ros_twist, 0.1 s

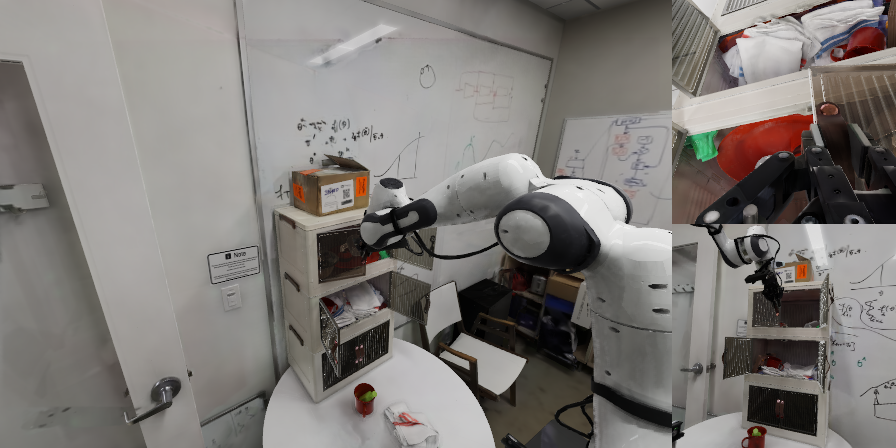R 749 -28 687, 50 -12 -86, 22 98 -1, 22. Camera -21 505 1105, 84 -44 -31, -47 -88 -2

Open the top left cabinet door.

twist: {linear: {x: -0.119, y: 0.073, z: 0.000}, angular: {x: 0.02, y: -0.03, z: -0.68}}
gripper: {position: 0.000}
